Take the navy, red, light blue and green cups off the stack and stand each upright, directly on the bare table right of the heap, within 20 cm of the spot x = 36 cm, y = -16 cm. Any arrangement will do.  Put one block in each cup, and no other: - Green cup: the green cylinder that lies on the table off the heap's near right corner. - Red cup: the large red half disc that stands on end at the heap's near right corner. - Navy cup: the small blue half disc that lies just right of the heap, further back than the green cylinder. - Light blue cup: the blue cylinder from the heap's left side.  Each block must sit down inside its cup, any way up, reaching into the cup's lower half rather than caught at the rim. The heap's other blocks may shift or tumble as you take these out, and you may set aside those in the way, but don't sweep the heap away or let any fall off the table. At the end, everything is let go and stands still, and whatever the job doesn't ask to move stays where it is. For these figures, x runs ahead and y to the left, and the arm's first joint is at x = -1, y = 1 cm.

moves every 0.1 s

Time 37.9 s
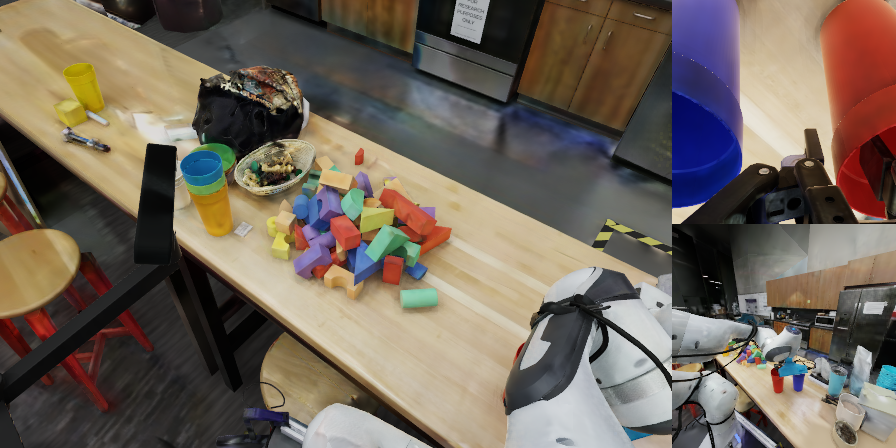C547 R592685344488593535403496476028e505600250

R499498500
hold
hold
hold
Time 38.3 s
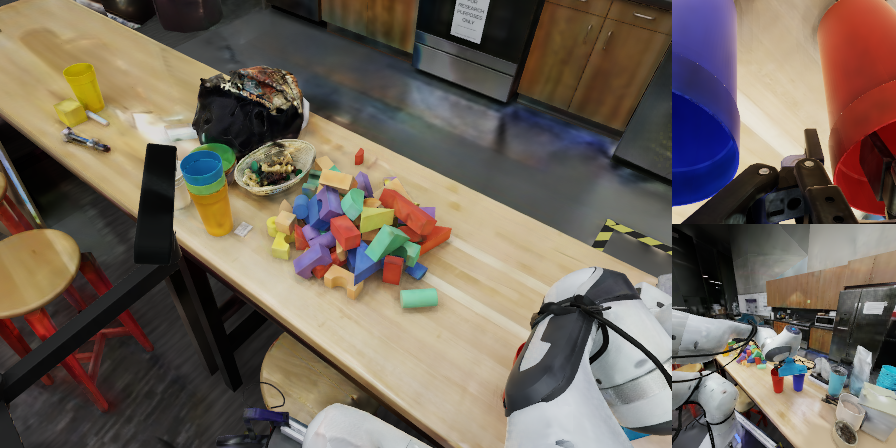C547 R592685344488593535403496476028e505600250

hold
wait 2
R501490500
R501481500
R500467501
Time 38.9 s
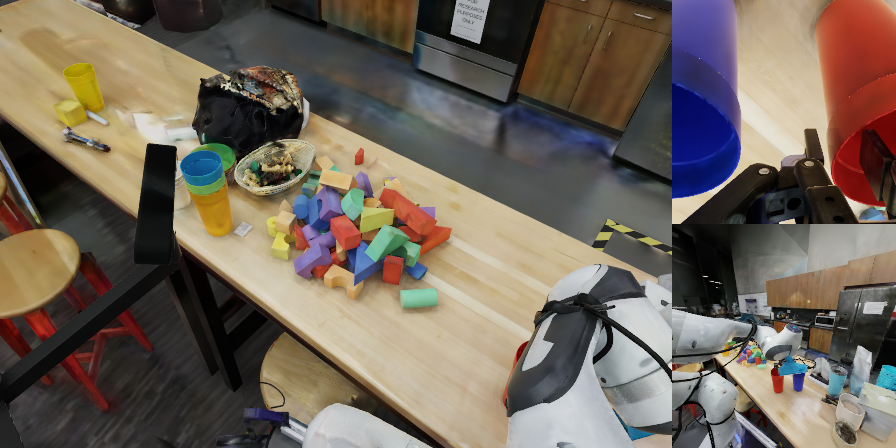C547 R592682344487593535403495477028e505601250

R499456502
R496456505500500499507
R493461508500500499507
R484471515500499499507
